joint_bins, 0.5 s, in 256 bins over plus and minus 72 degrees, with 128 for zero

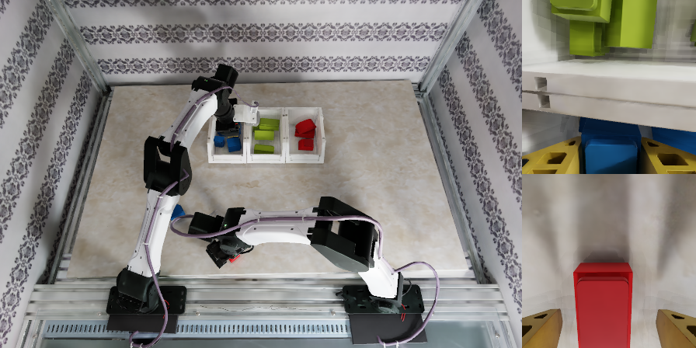R joints 73 120 84 -44 6 32, 134 95 20, 15 13 -98, 64 -76 0, 59. L joints -17 148 142 -66 7 71, 524 94 65, 24 -20 -95, -97 0 -25, 31. Camera -163 -1 960, 49 1 -87, 0 -100 -1

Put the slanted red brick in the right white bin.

128 131 128 128 128 128 59 128 126 124 131 128 128 119
